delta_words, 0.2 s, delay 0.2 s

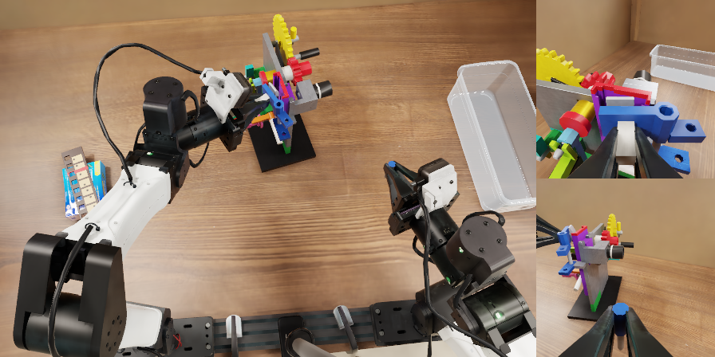R 195 651 274, -41 14 90, 91 1 41, 10. L -18 663 408, 82 23 53, 54 0 -84, 12. Camera 891, -1 93 37, 100 1 0

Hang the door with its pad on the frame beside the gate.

R right 0 tipaway 0 close 10 L right 1 down 3 tipaway 0 close 4
